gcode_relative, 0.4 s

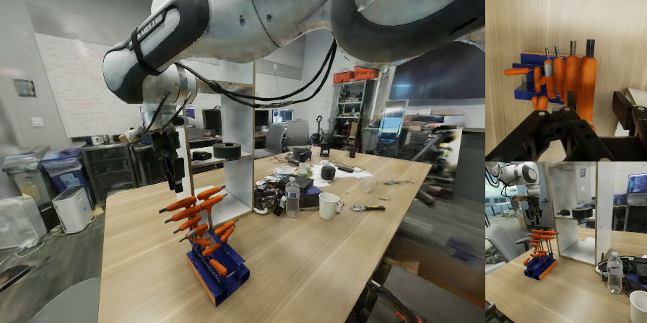R 639 274 289, -17 -2 -99, 98 13 -17, 43. Camera 159 370 501, 78 -56 -28, -58 -81 -1

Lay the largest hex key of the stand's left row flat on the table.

G91 G1 X-6.2 Y-1.0 Z-35.4 A0.1 B-0.3 C-0.9 S43.7
